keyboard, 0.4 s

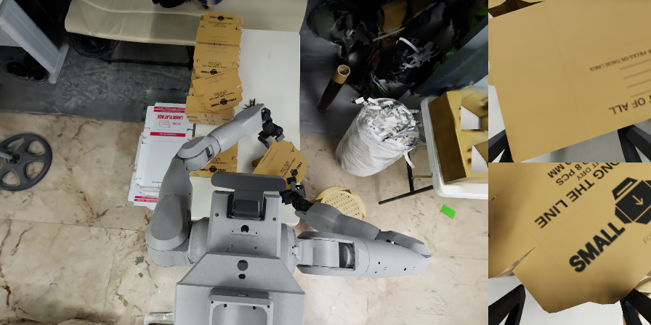R 248 1404 294, -14 80 59, 97 -1 25, 81. L 178 1400 553, 34 84 -41, -77 0 -64, 83. Camera 1470, 1 95 30, 100 -1 0

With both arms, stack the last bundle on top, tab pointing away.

R> a2 r14 w1 q1 x5 L> a1 r16 s10 k1 q1 l1 x4
